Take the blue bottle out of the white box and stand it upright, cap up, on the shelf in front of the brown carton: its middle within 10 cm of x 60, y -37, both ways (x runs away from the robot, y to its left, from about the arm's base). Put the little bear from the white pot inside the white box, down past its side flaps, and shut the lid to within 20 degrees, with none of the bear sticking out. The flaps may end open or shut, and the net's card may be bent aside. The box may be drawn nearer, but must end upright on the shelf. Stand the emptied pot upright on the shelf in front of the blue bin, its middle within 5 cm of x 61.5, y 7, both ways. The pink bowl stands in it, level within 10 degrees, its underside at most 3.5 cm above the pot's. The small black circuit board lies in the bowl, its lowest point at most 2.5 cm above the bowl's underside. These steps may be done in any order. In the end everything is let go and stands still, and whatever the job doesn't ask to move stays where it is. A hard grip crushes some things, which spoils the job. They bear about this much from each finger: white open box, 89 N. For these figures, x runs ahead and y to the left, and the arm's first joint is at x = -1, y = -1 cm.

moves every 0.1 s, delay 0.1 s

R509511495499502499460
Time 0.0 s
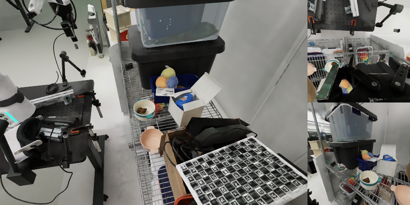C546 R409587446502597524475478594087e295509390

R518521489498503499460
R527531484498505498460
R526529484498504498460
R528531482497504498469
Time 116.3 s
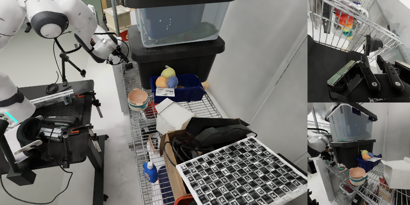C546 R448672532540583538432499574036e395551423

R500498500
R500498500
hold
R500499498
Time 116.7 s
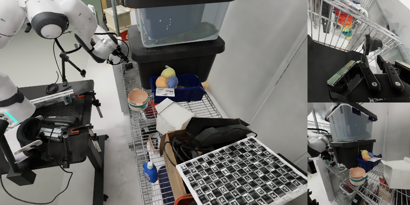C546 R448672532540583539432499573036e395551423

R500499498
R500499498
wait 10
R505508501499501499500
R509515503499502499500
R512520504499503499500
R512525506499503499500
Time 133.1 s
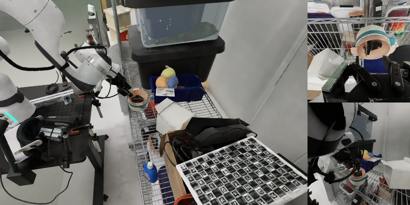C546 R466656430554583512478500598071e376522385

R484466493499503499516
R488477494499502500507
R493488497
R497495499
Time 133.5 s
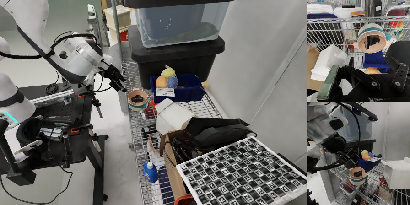C546 R462648428555583510480501598087e367515389

hold
R501500503
R502500504
R502499504
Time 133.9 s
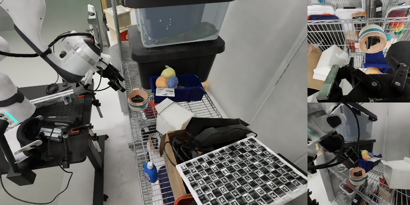C546 R461647427555583510480501598087e366514389

R502500503
R502500502
R502500501
R502500500
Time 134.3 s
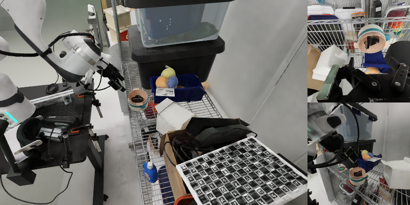C546 R461647428555583510480501598087e366514390

R502500500
R502500500
R502500500
R502500501
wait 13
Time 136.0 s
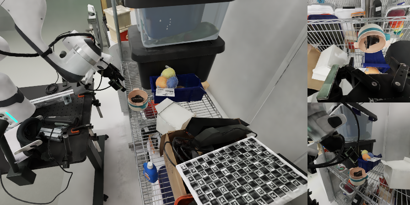C546 R462647428555583510480501598087e366514390

hold
hold
hold
hold
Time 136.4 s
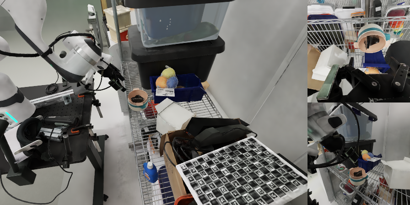C546 R462647428555583510480501598087e366514389

done
